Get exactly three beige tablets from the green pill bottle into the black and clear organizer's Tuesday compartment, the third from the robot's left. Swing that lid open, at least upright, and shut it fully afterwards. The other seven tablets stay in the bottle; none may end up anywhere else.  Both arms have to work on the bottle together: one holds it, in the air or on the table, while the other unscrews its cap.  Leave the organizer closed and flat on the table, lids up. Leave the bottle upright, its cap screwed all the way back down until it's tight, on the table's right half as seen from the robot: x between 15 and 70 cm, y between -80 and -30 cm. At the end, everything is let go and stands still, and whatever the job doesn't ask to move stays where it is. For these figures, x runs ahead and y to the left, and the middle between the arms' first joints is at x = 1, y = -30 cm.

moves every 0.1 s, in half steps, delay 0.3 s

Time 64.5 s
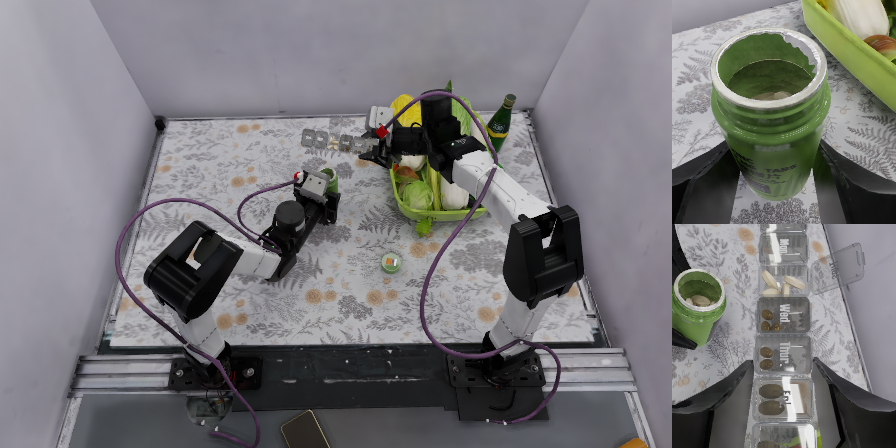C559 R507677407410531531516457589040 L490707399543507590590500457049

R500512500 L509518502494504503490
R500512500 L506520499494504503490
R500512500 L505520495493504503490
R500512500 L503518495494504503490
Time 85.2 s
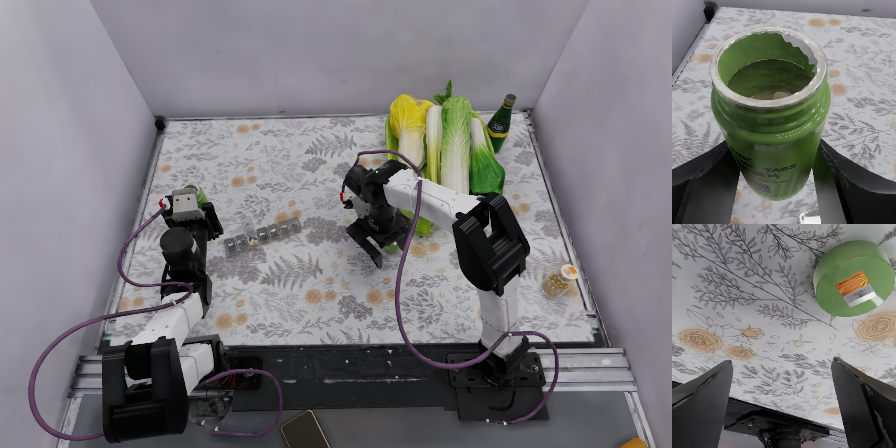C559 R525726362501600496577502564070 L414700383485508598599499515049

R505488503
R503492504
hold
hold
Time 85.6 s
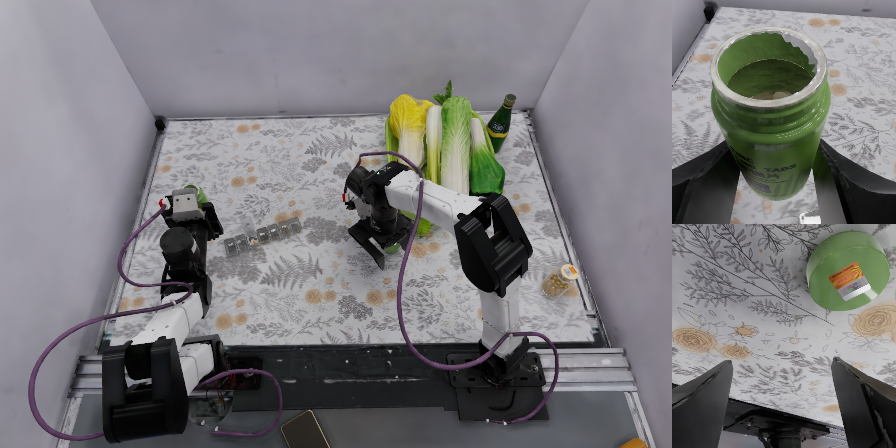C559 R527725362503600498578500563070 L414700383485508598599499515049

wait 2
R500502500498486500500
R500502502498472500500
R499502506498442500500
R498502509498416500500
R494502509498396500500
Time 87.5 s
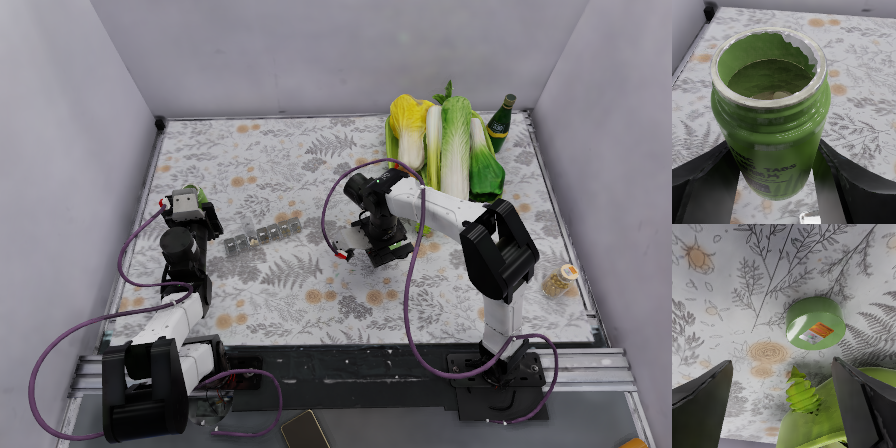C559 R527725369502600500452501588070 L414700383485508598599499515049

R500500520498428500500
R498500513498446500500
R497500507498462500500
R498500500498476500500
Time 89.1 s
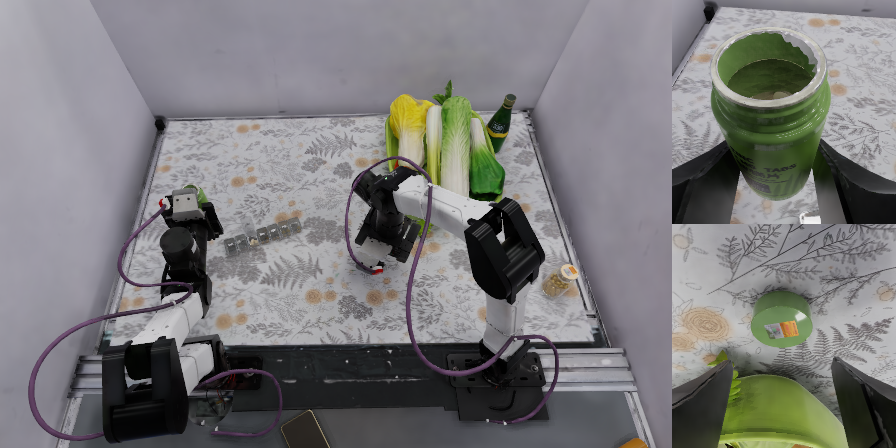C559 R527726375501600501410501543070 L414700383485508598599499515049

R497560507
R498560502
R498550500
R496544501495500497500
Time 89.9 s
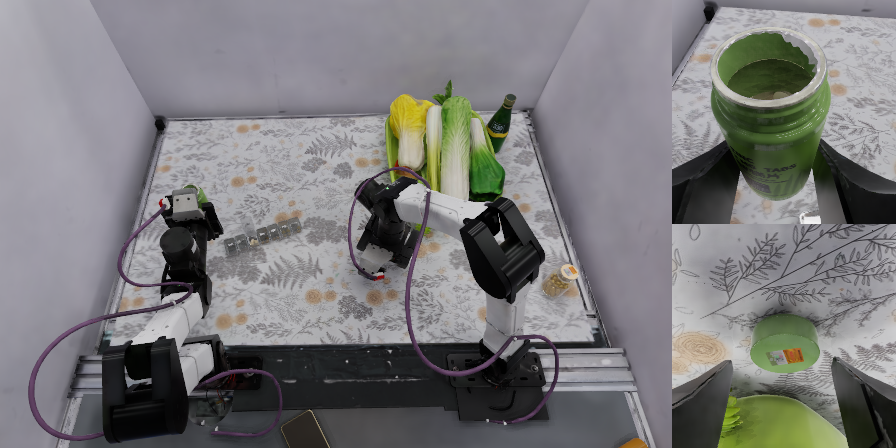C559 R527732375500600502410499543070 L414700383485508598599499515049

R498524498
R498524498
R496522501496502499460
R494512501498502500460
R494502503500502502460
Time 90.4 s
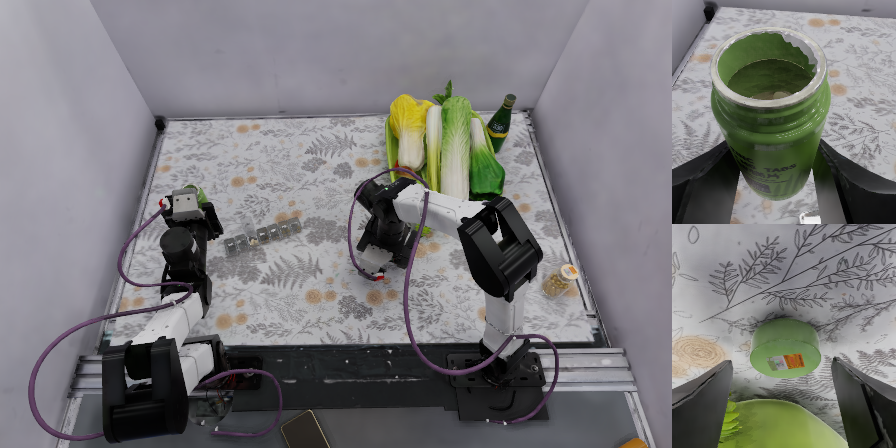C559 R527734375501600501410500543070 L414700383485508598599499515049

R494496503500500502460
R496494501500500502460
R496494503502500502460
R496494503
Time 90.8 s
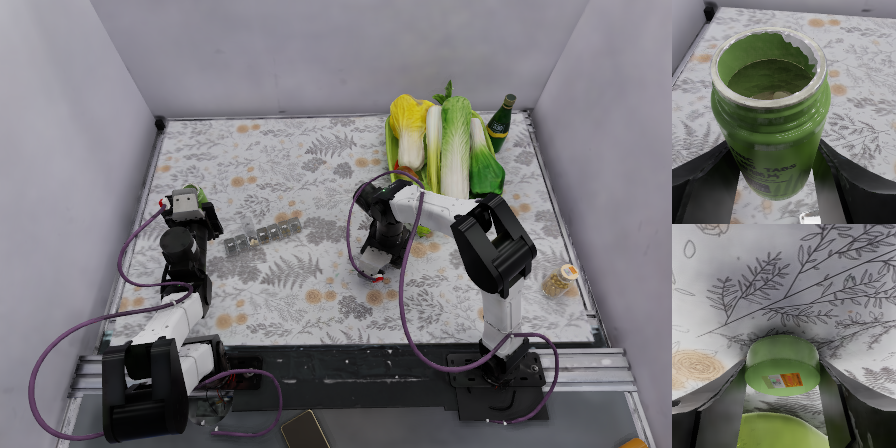C559 R527737375502600499410502543048 L414700383485508598599499515049

R496494503
R496494503
R498496502
R498496502
R498496502
R498496500
R498496500
R500496500
R500496500
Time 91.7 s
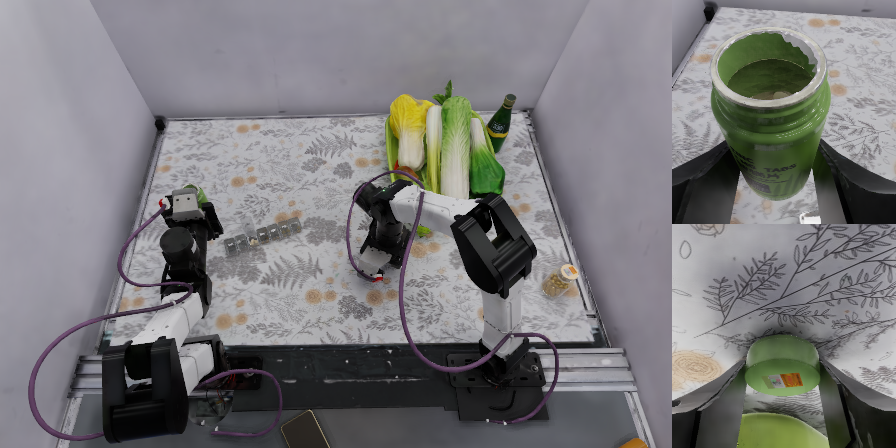C559 R527737375501600500410501543048 L414700383485508598599499515049

R500496500
hold
R500496500
R507486495498500498490
R512478489495500495490
R517452484495504497490
R518428478495504497490
R522414475498522500490
R523410473501538504490
R526422466500566508490
R529434460498588513490
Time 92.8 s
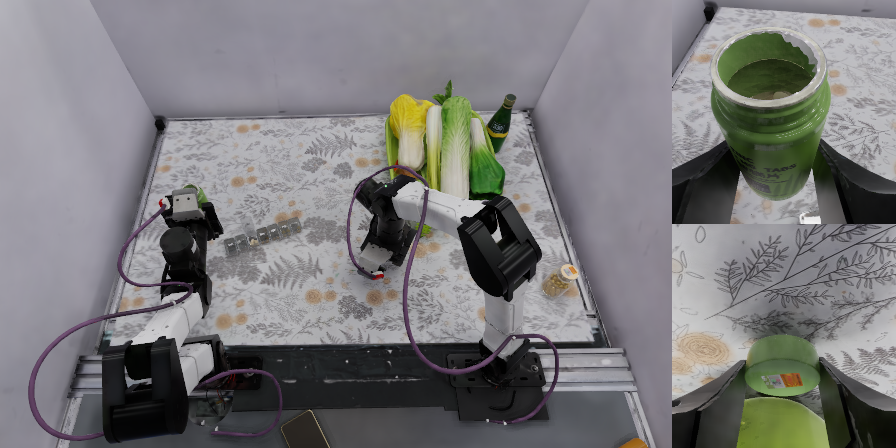C559 R528730374501600500410501544048 L414700383485508598599499515049

R529442458499606516490 L500500500
R528444456499616518490 L498498500
R528446456500622520490 L515498501502504502490
R528448456498624521490 L529498501503506504490
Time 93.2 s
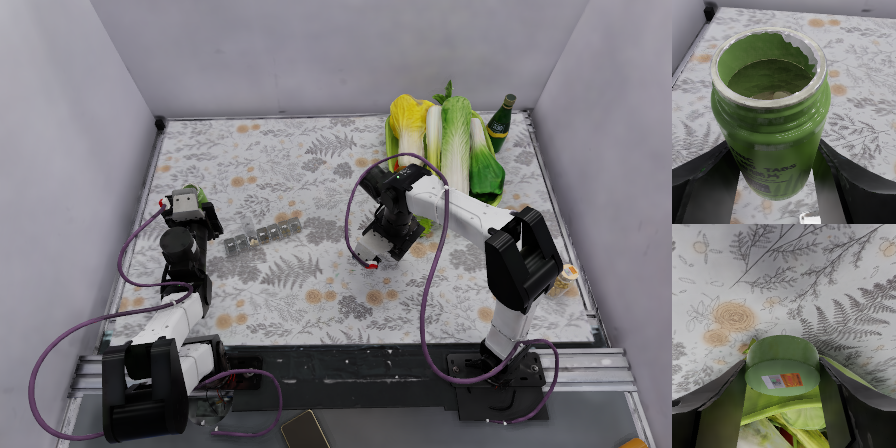C559 R530717372496600505427493568048 L414700383485508598599499515049

R523450459494624523490 L573504500505518505490
R518452464492624524490 L610510499508526509490
R508452476491624526490 L633520495506534511490
R497452482489624529490 L640538489502534512490
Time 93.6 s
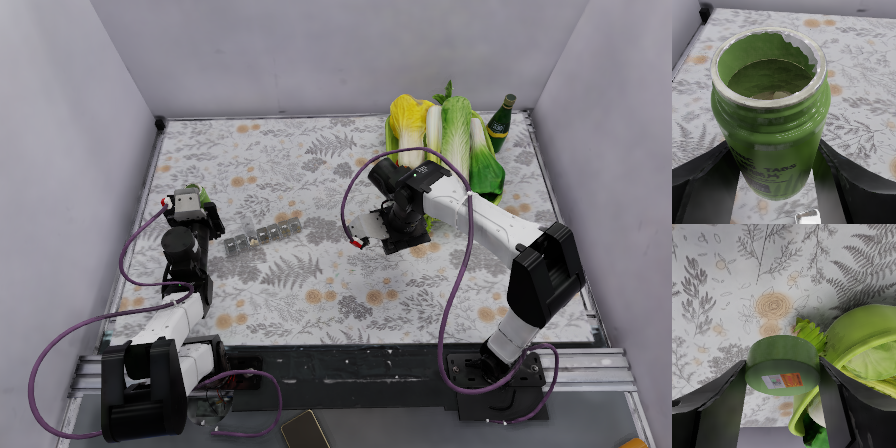C559 R535707366490599513481485597048 L419700383489508599599500511049

R489452488487624529490 L638552488498534513490
R486454490486624531490 L638552488500534512490
R486454490484622534490 L636552486501534514490
R486456490484622534490 L636546486503534514490
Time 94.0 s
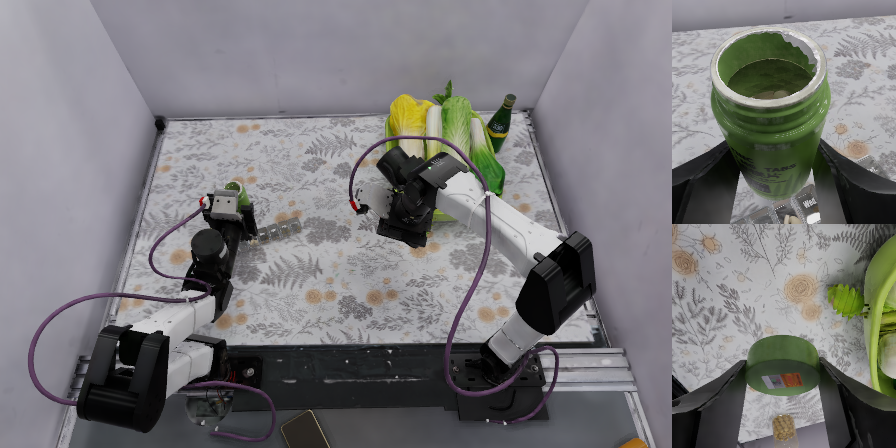C559 R536699363486597518538488592048 L445701384513504599599503487049

R486458490484618534490 L639536490505536513490
R482454493486614533490 L642524497506536511490
R478464504485598527490 L647516502508538511490
R474472513484584521490 L649520500506540511490
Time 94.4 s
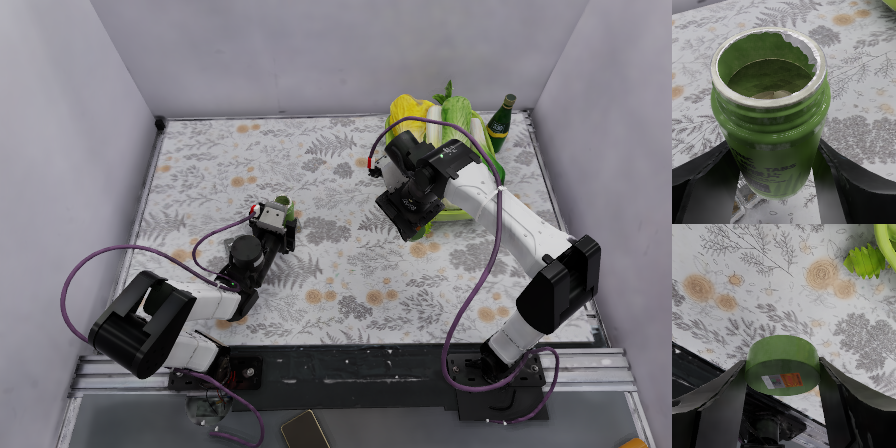C559 R534693362484596521579499562048 L466711381532511594594509467049

R467494529478560514490 L646528496504540511490
R461518540473540505490 L643536493502540512490
R455544553467522500490 L627532492502538512490
R454552558465508497490 L610530491502534510490
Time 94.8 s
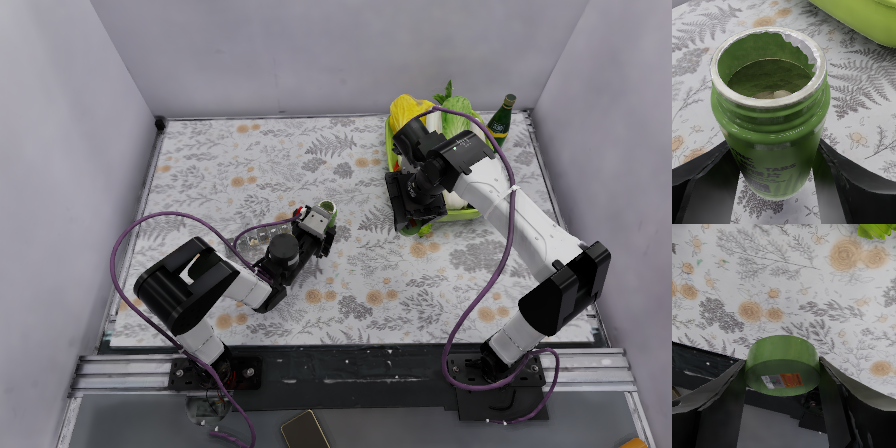C559 R531686362481595526597513521048 L490716381550512585584514448049

R457546553471502497490 L574522492502524508490
R462538548475500499490 L549522492500518508490
R476530533481500498490 L523524492498510509490
R485524525487500498490 L509522492498506509490
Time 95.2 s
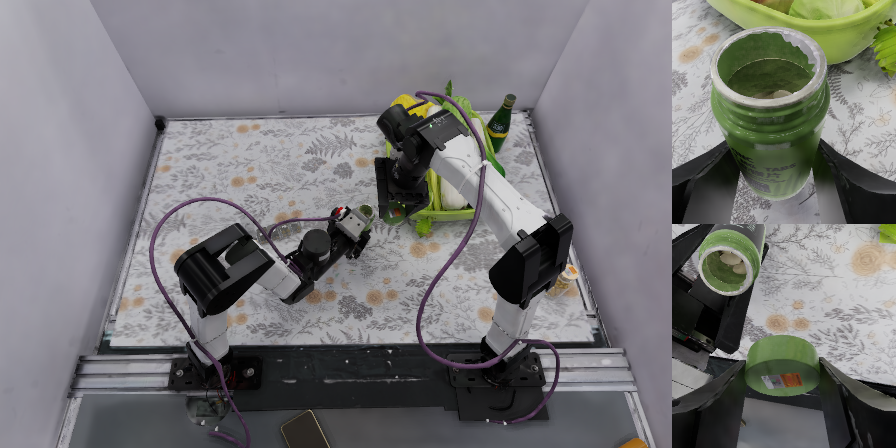C559 R524689371483597516598516508048 L511718381565512575573517434049

R494522513489500498490 L502522491497504507490
R501520506491500498490 L500524492497504507490
R503518504491500498490 L500524492497504507490
R503520506493500497490 L500522492497504507490
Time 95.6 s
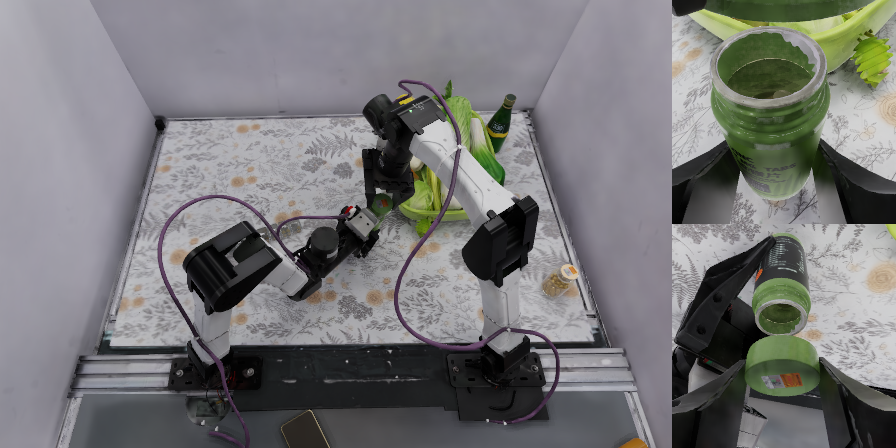C559 R519692377482598510598517507048 L515718382567512573571518432049

R502520508494500499490 L500520492497504507490
R502520508494500499490 L499514494
R502518508 L499510496
R501512504 L497508496
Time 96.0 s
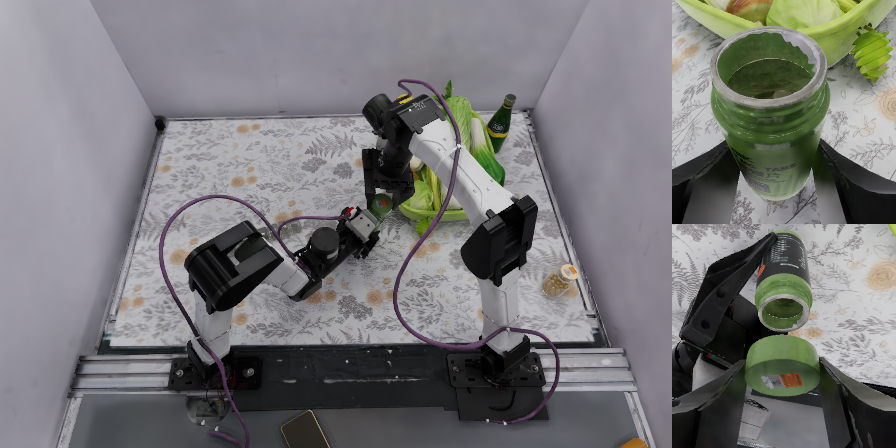C559 R519692376482598510598517507048 L515720381568514572570518431049

R498504500 L498506498
L496504499
L496504499
L498502498
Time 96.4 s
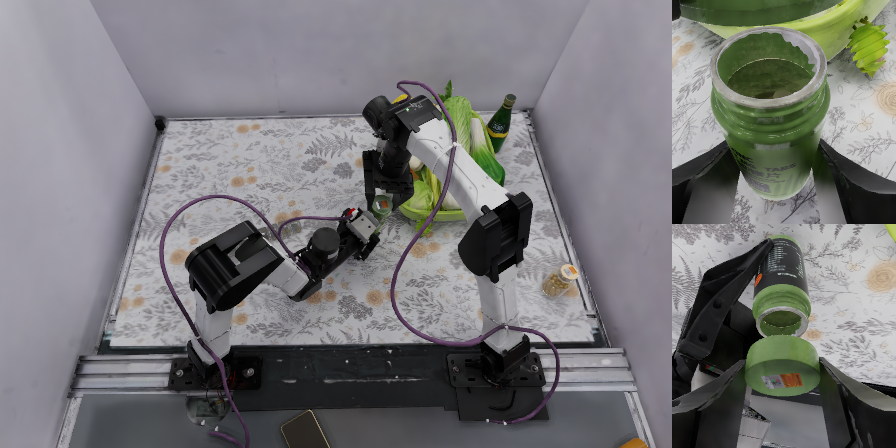C559 R519695377483598507598516505048 L516721381569515571569519430049

hold
hold
L496502499
hold
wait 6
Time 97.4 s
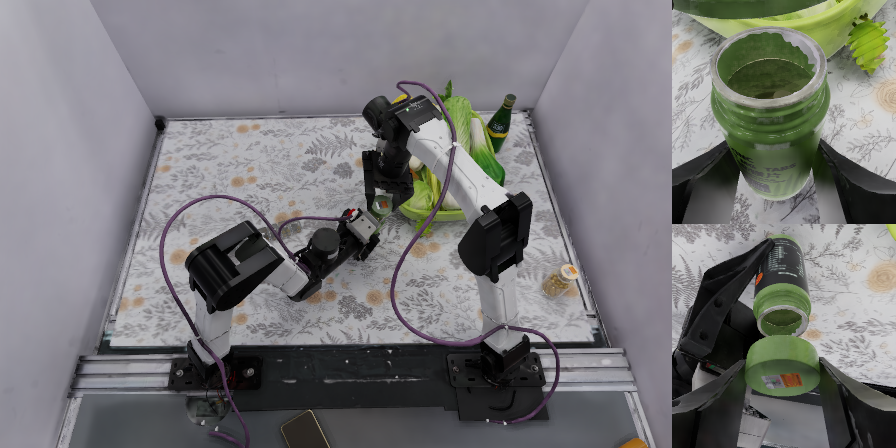C559 R519695377483598506598517506048 L515721381569515571569519430049

hold
R495504507
R492512514504500501490
R489528516
R487544517
R492550510
R493546507
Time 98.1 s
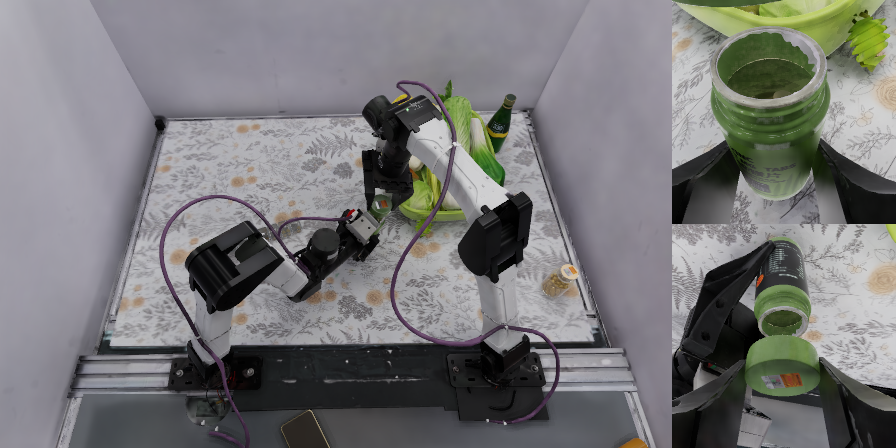C559 R519695378482598508598517506048 L515722381569516571569519430049

R493536507
R493532505
R494526503502502500490 L502494502
R494522503 L505486503
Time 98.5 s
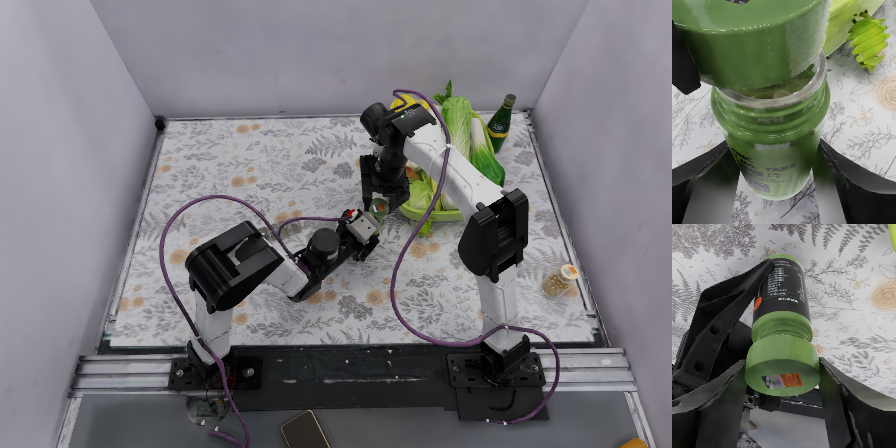C559 R518702379482598507598517506048 L515722380568516571568519430049

R494516503 L507480505505500493490
R497516505502502498490 L507478507507500493490
R497514507 L507478507507500493490
R500514508 L507478505505500493490
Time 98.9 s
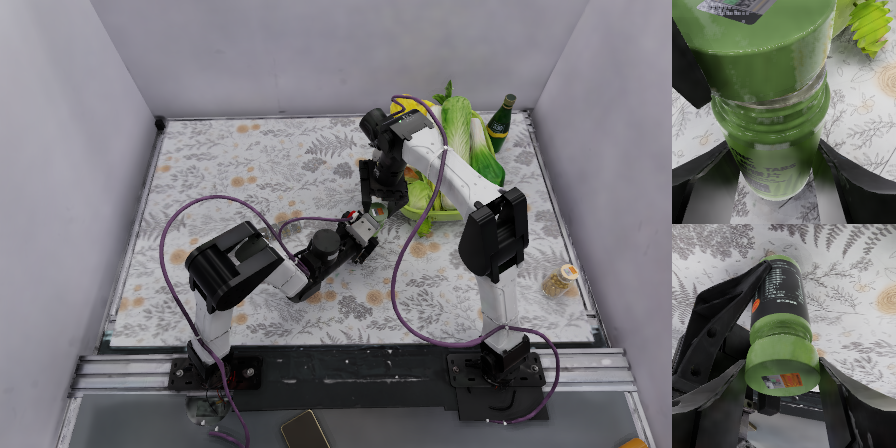C559 R518704378482598506598518506048 L514724380568520571568519429049

R500514508 L507480505505500493490
R500514510504504497490 L507488503
R502514510502514498490 L500502502500498500490
R500514512500526498490 L499504504498494502490
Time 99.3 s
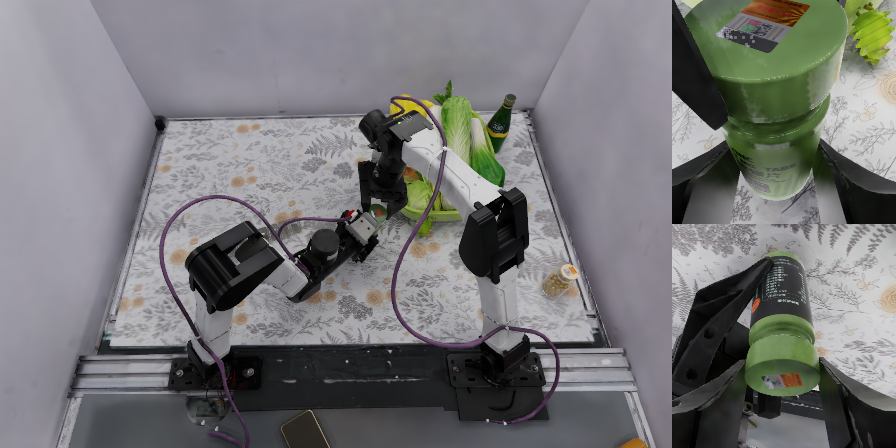C559 R517704378481598505598519507048 L515721381568514572569519431049

R502512512494548501490 L497502505500486500490
R502508510490566502490 L497502507502480500490
R505506505487578505490 L499502504504478499490
R507506505485588507490 L501500504504476499490
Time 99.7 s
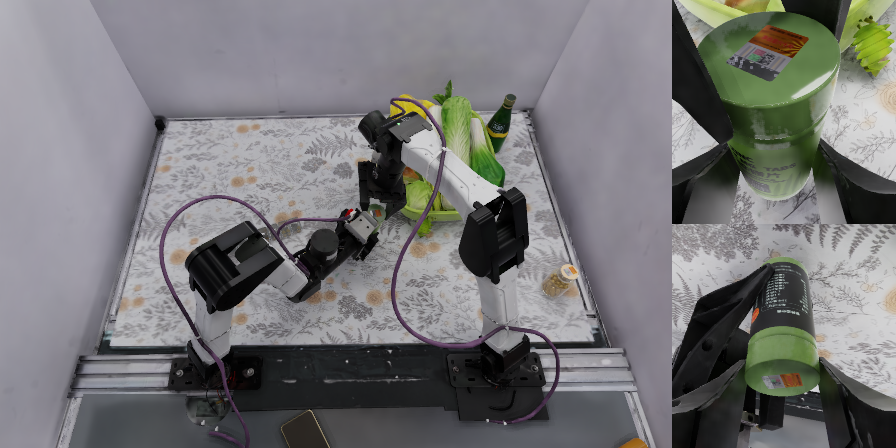C559 R516705378481598506598519502048 L514721381567514573571519432049

R509504504485592507490 L501498506506476499490
R509502506483594507490 L500496508506474499490
R509502506483594507490 L500496508508474498490
R507504507483594507490 L498498509506472499490
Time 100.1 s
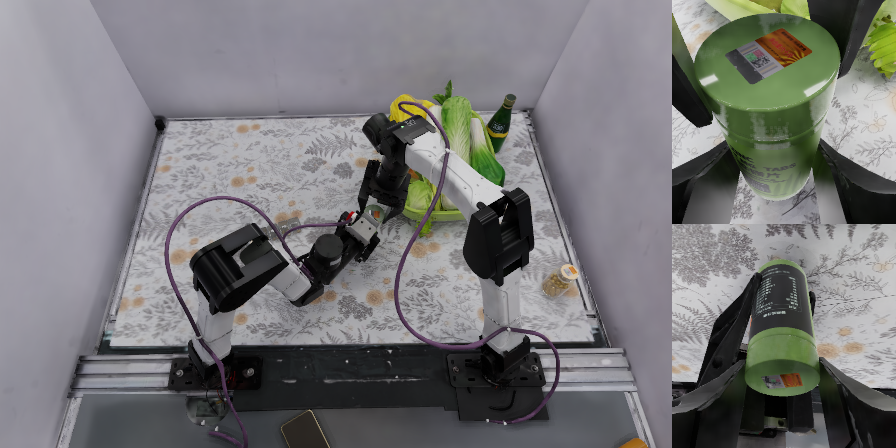C559 R516706378481598506591520465048 L514721381559513580578519440049

R509506504481594508490 L497500507506472499490
R509506504481594508490 L497500507506474501490
R509506502483584505490 L499500506505476503490
R508506500483574505490 L499502506505480503490
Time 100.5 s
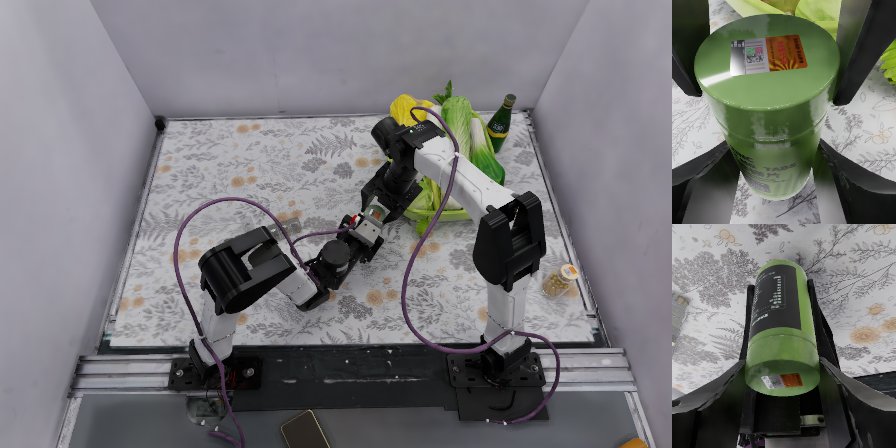C559 R517706377481598507574519435048 L514721381551510585583519448049

R508506500486556503490 L501502504503484504490
R509508496488542500490 L503504504503490506490
R507508497490530500490 L502504502503492506490
R509510496492522500490 L502506502501496506490
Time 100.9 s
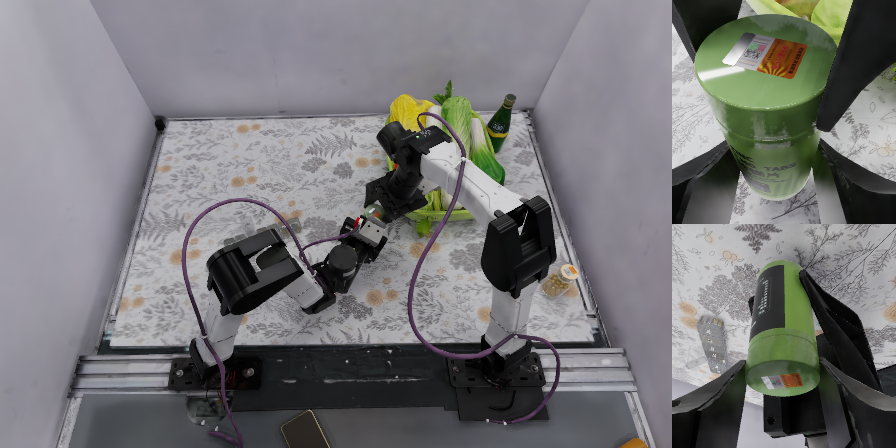C559 R517706377480598508548517414048 L514720382543508590588519456049

R507510497492518500490 L502506502501496506490
R507508497492518500490 L502504502501496506490
R506508499492516500490 L500504502501496506490
R506508499492516500490 L500504502501496506490
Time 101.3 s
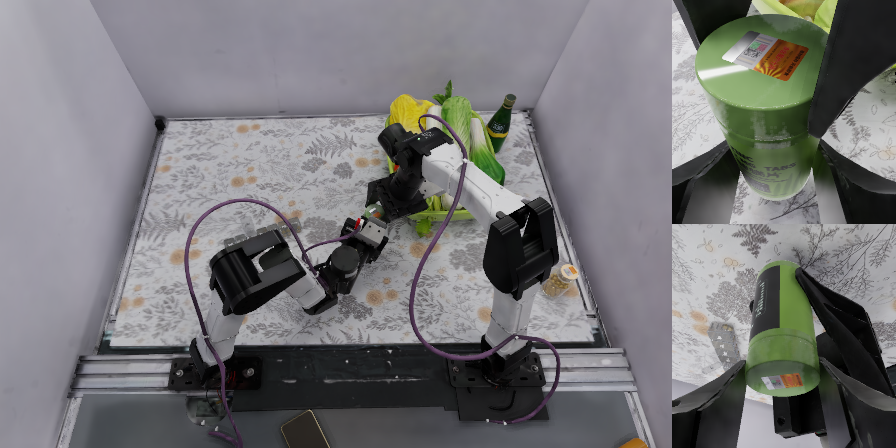C559 R517706377481598508541516410048 L514720382541507591589519458049

R506506497492516500490
R504506497494516501490
R504506497494512501490
R504504497496510501490
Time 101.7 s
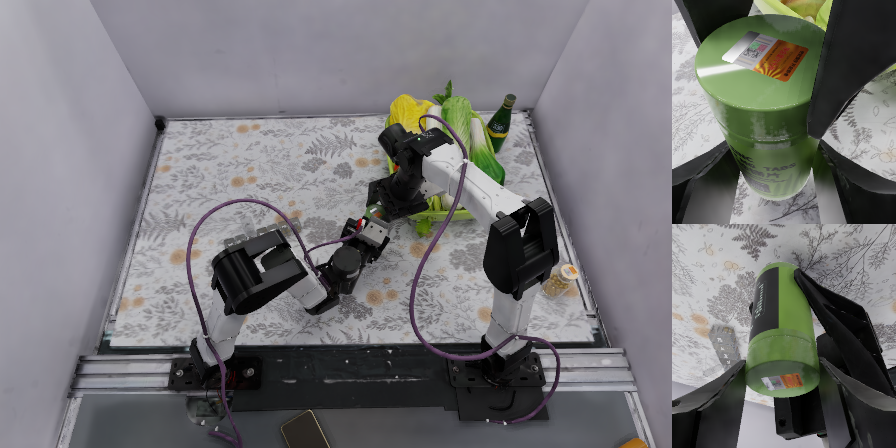C559 R518706377482598509540515410048 L514721382540507591589520460049

hold
hold
hold
hold
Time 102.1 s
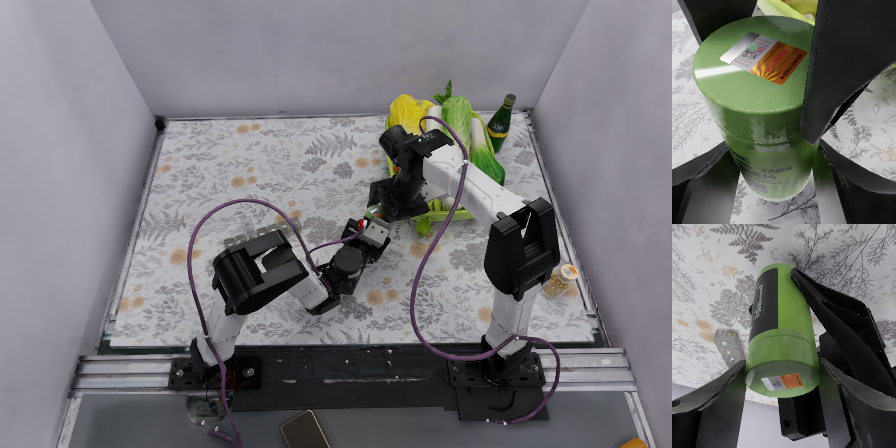C559 R518707377482598508534514407048 L514721382540508592589521460049

hold
hold
hold
hold
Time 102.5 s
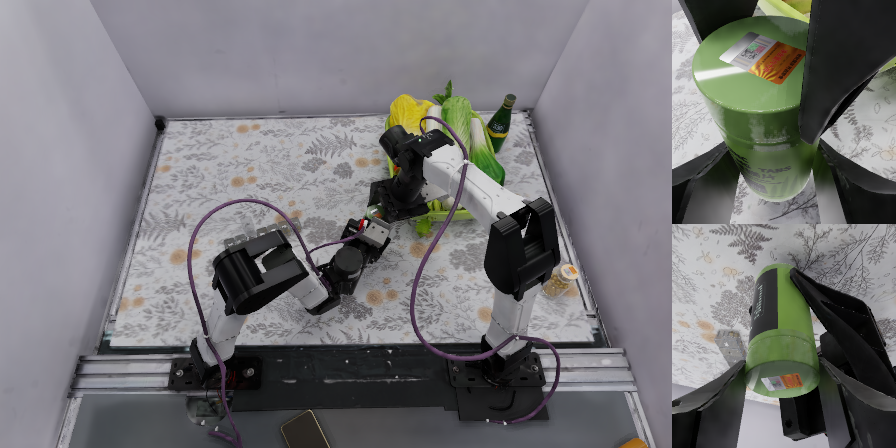C559 R518707377481598507533513407048 L514721382540508592589522460049

hold
L498498500500500500534
L498498500500500500534
L498498500500500498532
R498496500502490500490 L495510497
R498494500504488499490 L495516497494502499500
R496494501504488499490 L497516494494502499500
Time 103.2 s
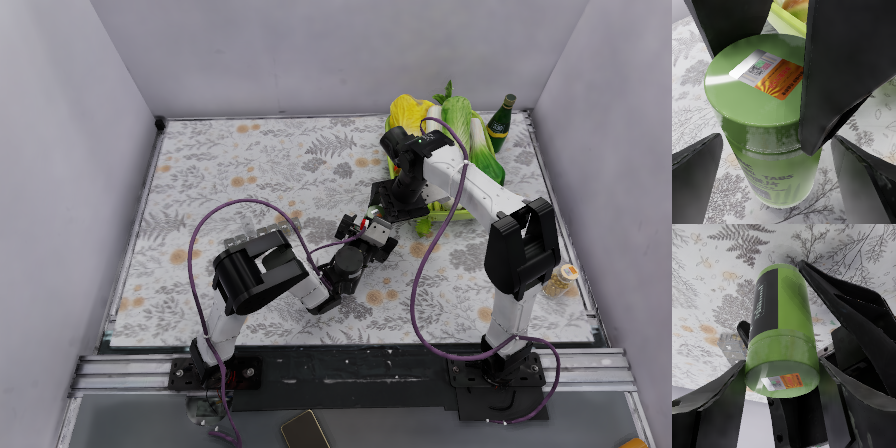C559 R518707377482598507529512405048 L515719382539506592589523461081

R496494501504490499490 L497516494494502501500
R496494501502492500490 L497516494494502501500
R494494503 L495516495
R496494503 L489512484494500503500
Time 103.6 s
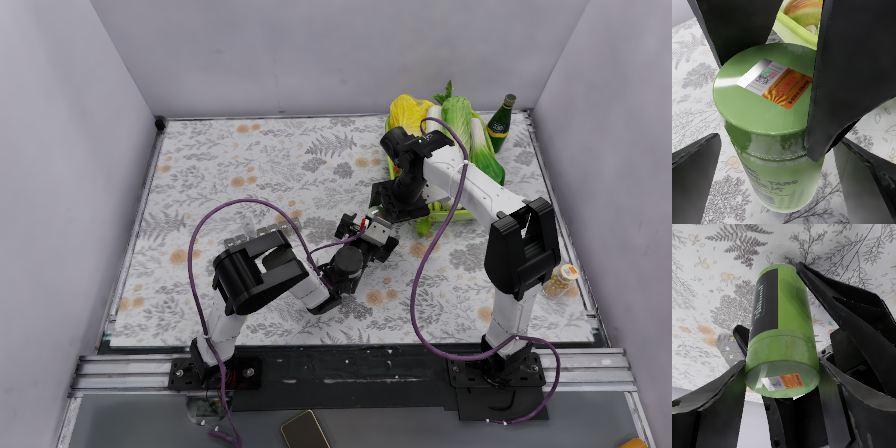C559 R518707376482598506531512406048 L515719382539505592589522461082

R498498500 L483508473494500503500
R503506495495498495490 L467502445491498508500
R508512490492498489490 L457492425491496508500
R508516490488494480490 L429498428476488511460
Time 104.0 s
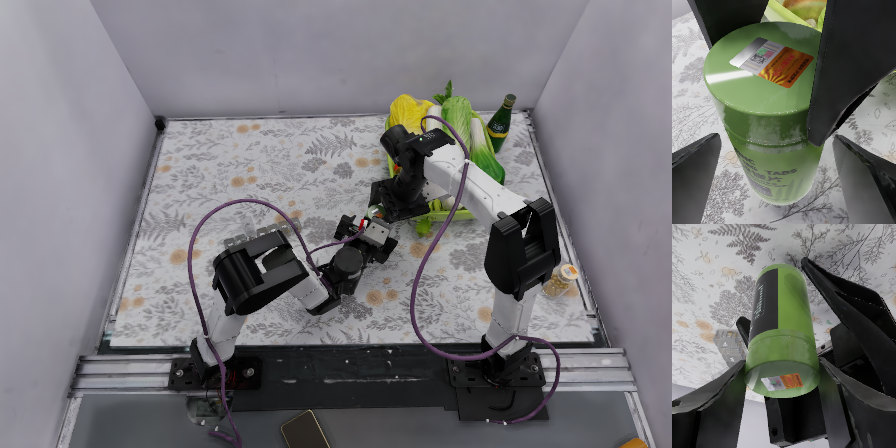C559 R518706377482598507534513407048 L514721381539507592589522461082

R511522492486490470490 L405510443462478513460
R510526498486488470490 L373516478441462511460
R506530497488488470490 L349526501427452510460
R505532493492490477490 L334530518418446508461
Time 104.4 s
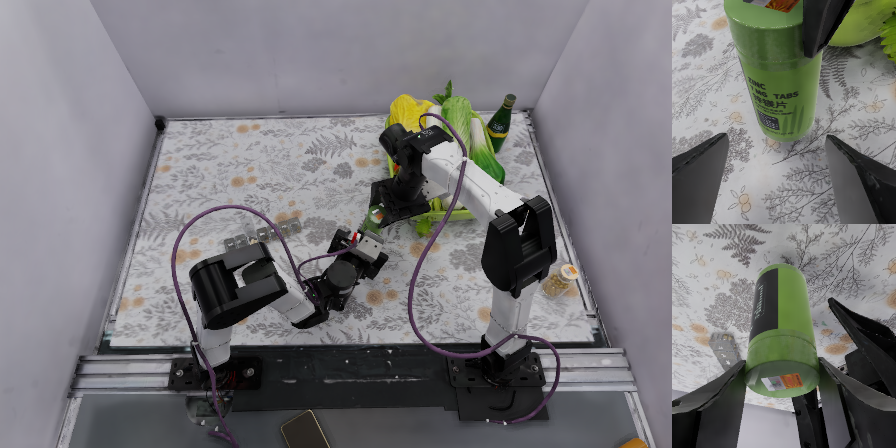C559 R519706377485599504536509407048 L508719370540515591588521458057

R503532495495494483490 L343522522413446505479
R503532493498496488490 L358514515412450499500
R501532496498498492490 L365508508412454497500
R501534496499498494490 L366510501411454495500
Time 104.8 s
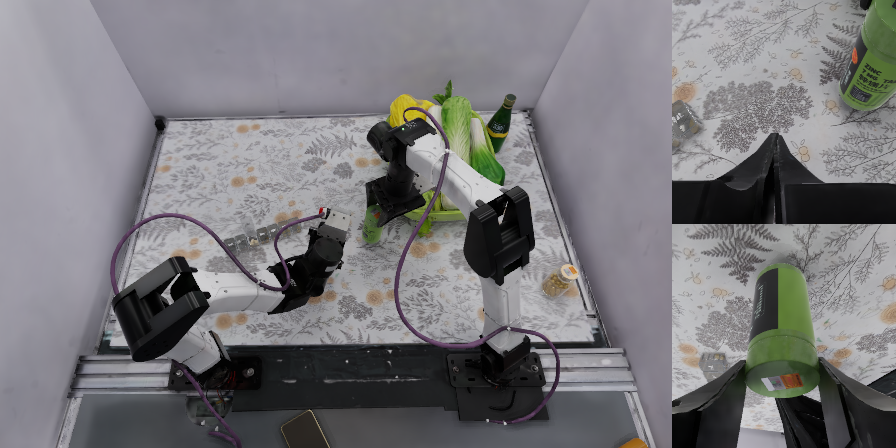C559 R518710379495600500541502409048 L489715372521539590596509474000

R502538491497500493490 L367506499411456493500
R504538489497500493490 L373506498411456493500
R506534489497500493490 L375510496407458492500
R504530489497500493490 L380510499411460491500
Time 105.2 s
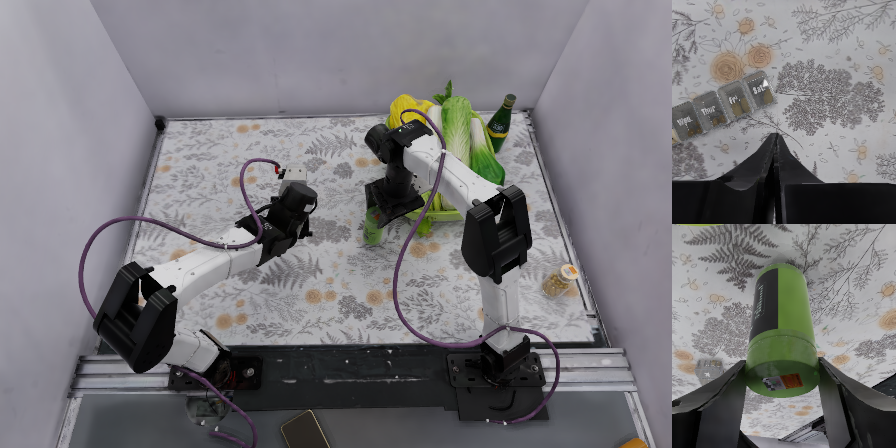C559 R519712379497600500542501409048 L465709380500570571600496504000

R504526491497500494490 L382504502417460490500
R502522491497500494490 L398512511431468489500
R504522491497500494490 L414520521445474490500
R504522489497500493490 L441540522462484493500
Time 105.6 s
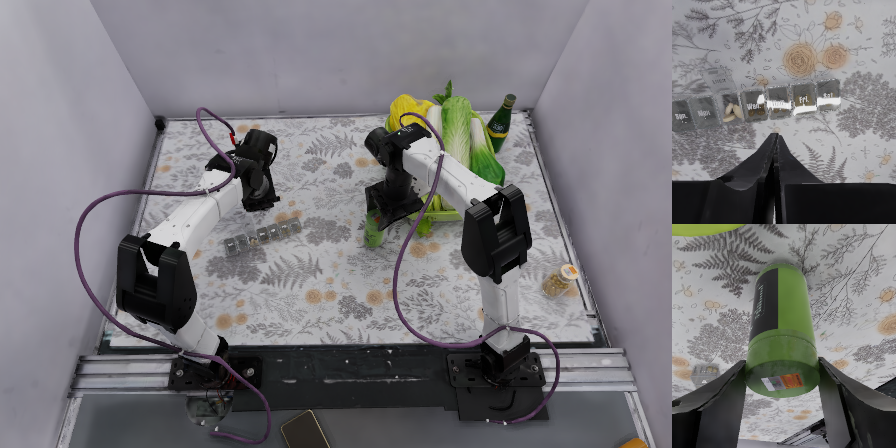C559 R519713378498600499542500409048 L446707388491591540595496531000

R504522489497500494490 L460552524477492496500
R502520491497500494490 L478558514485498497500
R501514494 L485554515492500500500
R504510497 L486544513494502499500
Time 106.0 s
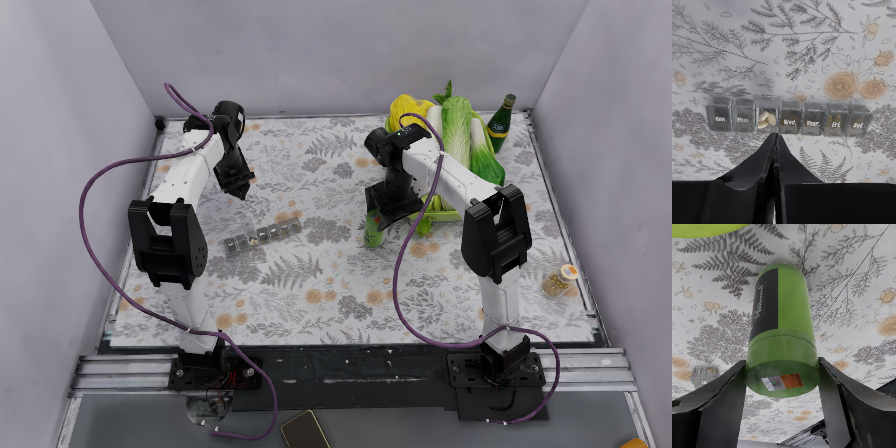C559 R519714378498600499542500409048 L435709394490597522590499544000

R504510497 L487542505492502502500
R504510497 L485540497488502500500
R504510497 L486534492488502502500
R504510497 L486530492488502502500
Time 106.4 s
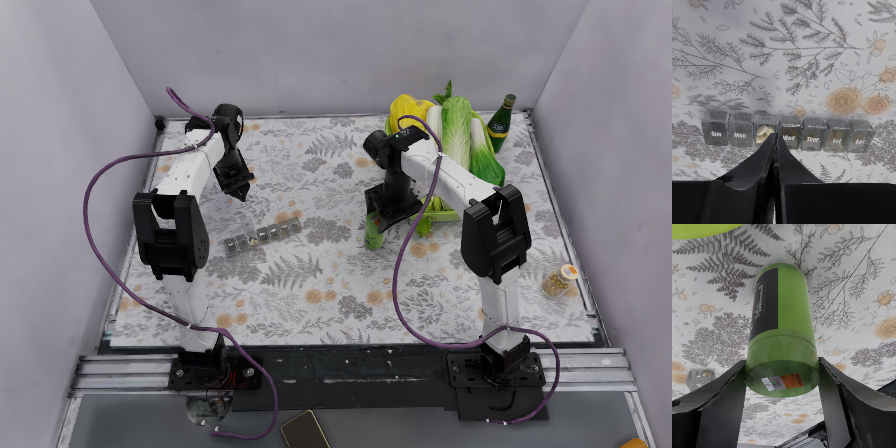C559 R519715378499600499543499410048 L434714396491597521589498545000

R504510497 L486526492490502502500
R504510497 L488526492490502502500
R504510497 L488526492490502502500
R504510497 L488524492490502502500
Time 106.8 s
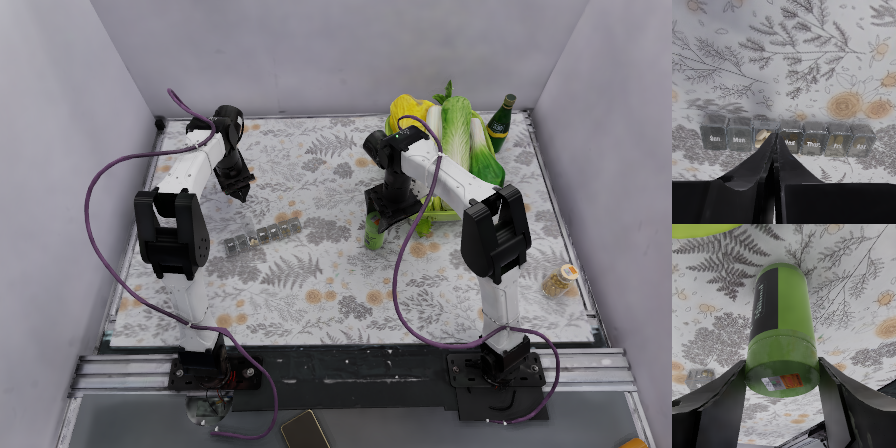C559 R519715378499600499543499410048 L434715396492598520589498545000

R504510497 L490518492492502502500
R504510497 L495508493
R504510497 L499500494
R504510497 L501498496
R504510497 L502498498
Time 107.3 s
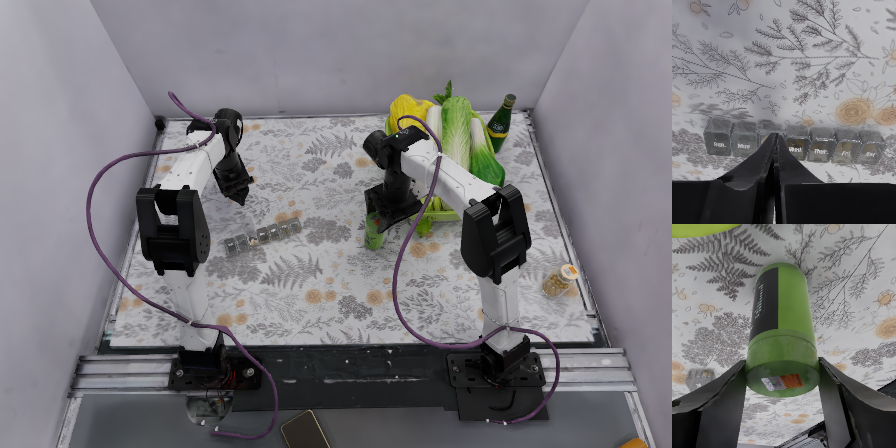C559 R519715378499600499543499410048 L433719396491598516589501545000

R504510497 L502498498
R504510497 L502498498
R504510497 L502498498
R504510497
R504510497
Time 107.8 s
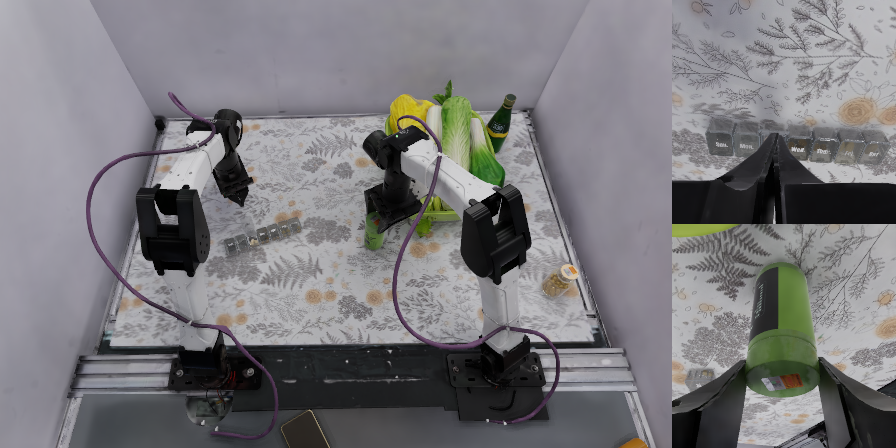C559 R519715378499600499543499410048 L432719396491598516589501545000

R504510497
R504510497
R506510497497502496529
R506510497497500496529
R506500497500498498527
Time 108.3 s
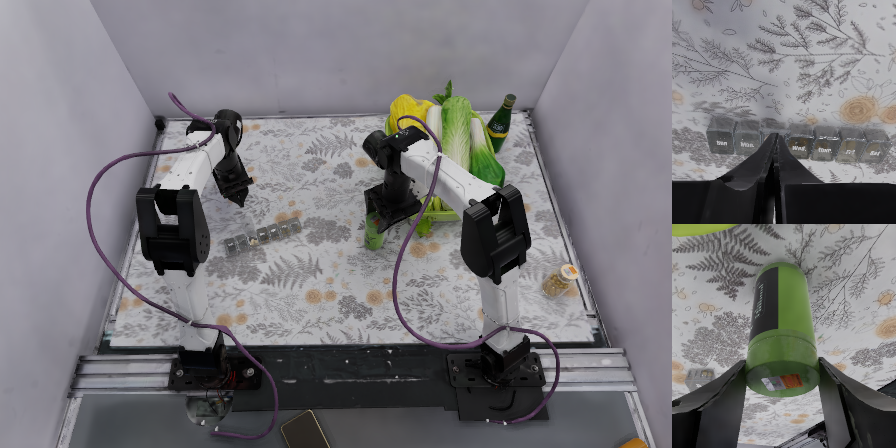C559 R519715378499600499543499410048 L432719395491598515589501545000

R502478500504496501500
R502442502512490508500
R502414500517484513500
R497390505526474519500
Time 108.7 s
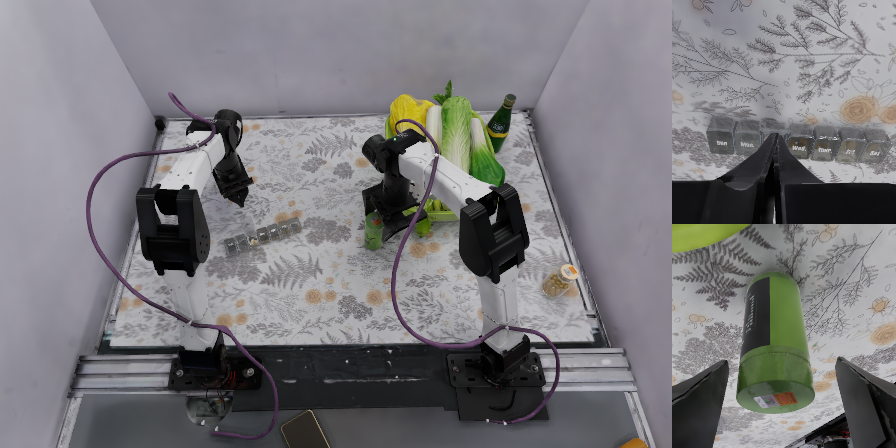C559 R520718377501600497543496410076 L432719395491598515589501545000

R492366510535468524500
R478366521544456526500
R465376531552446529500
R448400537558430527500
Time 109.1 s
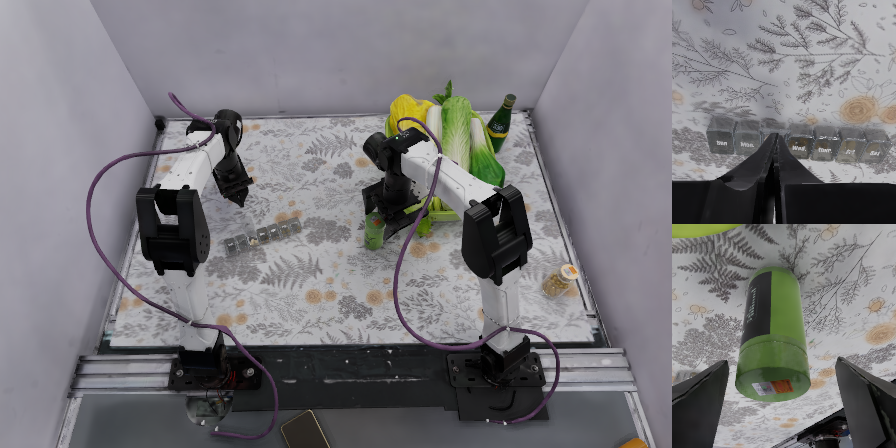C559 R520712376499600502550502414076 L432719395491598515589501545000

R433416542565418528500
R422434538568408526500
R419444536570404525500
R417446536572400525500
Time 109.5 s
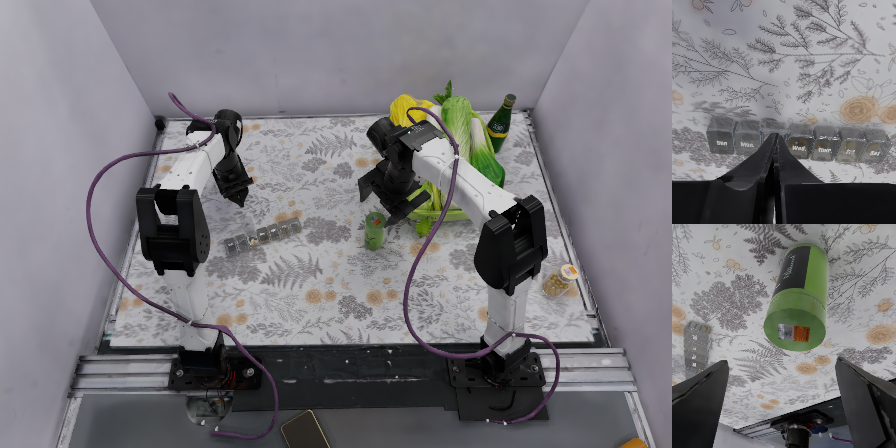C559 R517703379489598517567520428076 L432719395491598515589501545000

R413438537575398528500
R411432537575398530500
R411428534577396530500
R412432529577396528486
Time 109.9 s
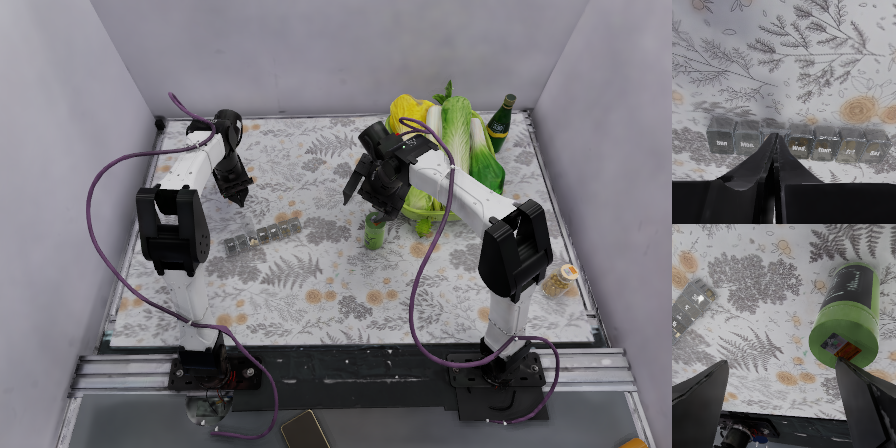C559 R507706382471591530589538474076 L432719395491598515589501545000

R413436525575394528486
R415440523574394526490
R413448523572394527500
R414464521570394525500
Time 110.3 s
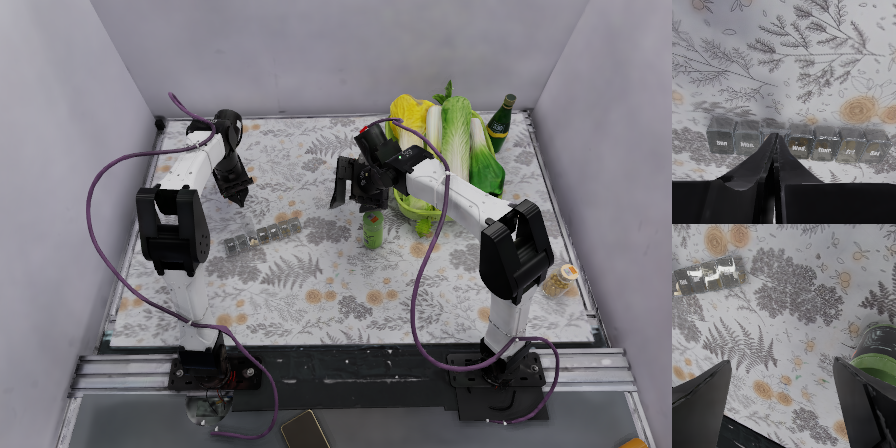C559 R499705385451580534587545519067 L432719395491598515589501545000

R416468516568392526500
R416458516568392528500
R414440519570390533500
R414434521570394537500
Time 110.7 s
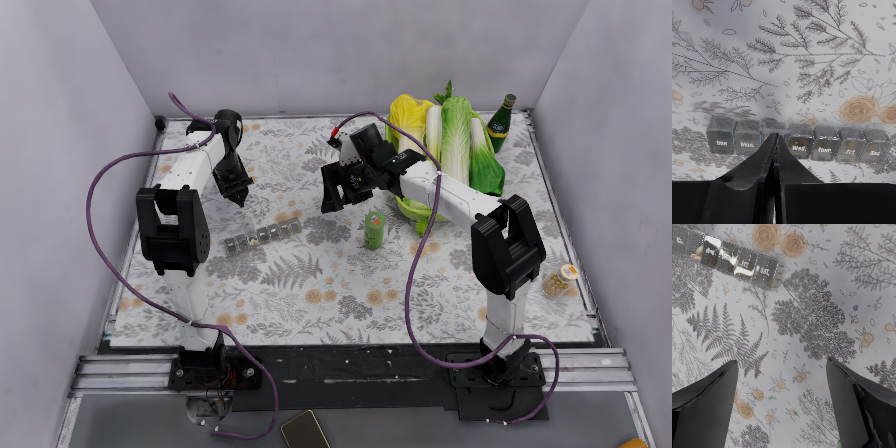C559 R490707387433570524565540564062 L432719395491598515589501545000

R419440514564396537500
R429460501554406536500
R436476494544412536500
R444496484530424537500
